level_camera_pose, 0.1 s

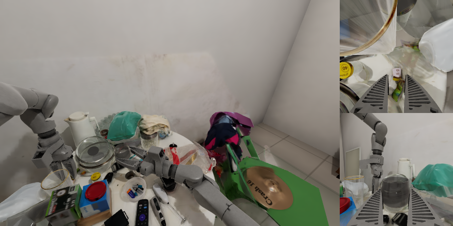R -220 490 464, -93 0 37, 37 0 93, 69. L -496 598 423, 5 99 -10, -99 3 -15, 43. Base. Camera 642, 0 50 87, 100 1 0
R445623366407500537537500593069 L376650356505599490401503485043 B500500500

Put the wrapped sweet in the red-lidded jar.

R445623366407500537537500593028 L376652355505599490401503485043
